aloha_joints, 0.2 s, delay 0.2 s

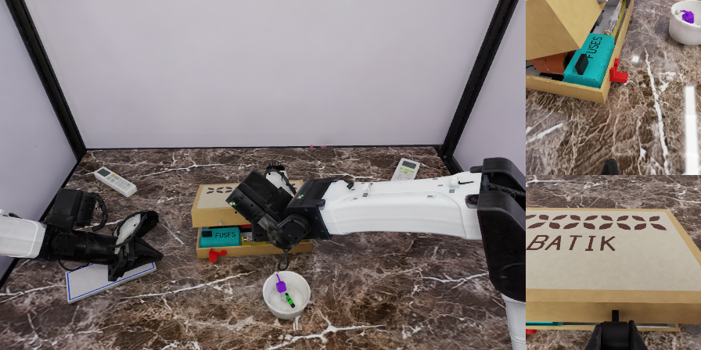R joints 64 117 90 -32 40 46, 332 -22 122, 75 4 -66, 6 -100 0, 18. L joints -9 89 34 0 46 47, 289 228 53, 26 -78 -57, -95 -32 0, 0. Camera -169 -1 663, 76 0 -65, 0 -100 -1
[-0.154, 1.561, 0.589, 0.000, 0.803, 0.822, 0.00, 1.123, 2.037, 1.572, -0.559, 0.693, 0.800, 0.19]

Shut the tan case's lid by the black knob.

[-0.154, 1.561, 0.589, 0.000, 0.803, 0.822, 0.00, 1.147, 2.062, 1.453, -0.457, 0.681, 0.842, 0.13]
